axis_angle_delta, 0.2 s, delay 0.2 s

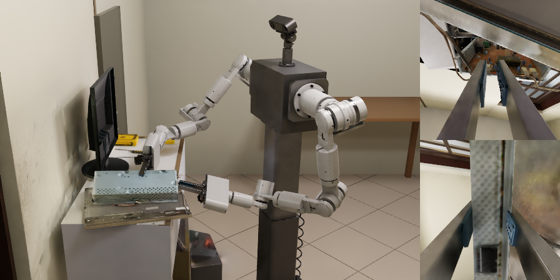R 606 33 75, 45 85 -26, -3 -28 -96, 30. L 465 91 46, 92 -26 29, 35 89 -30, 12. Base. Camera 904 1736 849, -30 -89 -34, -95 32 0

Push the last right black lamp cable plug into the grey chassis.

right position: 0.0 0.0 0.0; rotation: -0.76 -0.65 0.05 0.1; gripper: 0.0
left position: -0.9 0.5 0.2; rotation: 0.37 0.91 -0.17 1.0; gripper: 1.3
base: 0.0 0.0 0.0
